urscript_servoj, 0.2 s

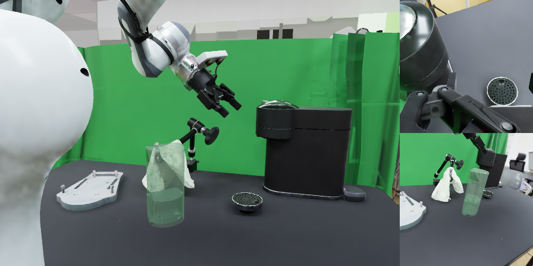R joints 2 34 9 -84 -52 95 -49, 671 -91 287, -7 -77 -64, -97 21 -14, 83. Camera -127 -261 388, 92 33 -20, 33 -94 0
servoj([0.0279, 0.5922, 0.1635, -1.4622, -0.9146, 1.6585, -0.8471])
rq_move(1)

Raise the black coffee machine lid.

servoj([0.0397, 0.7361, 0.1436, -1.2918, -1.0062, 1.6979, -1.0078])
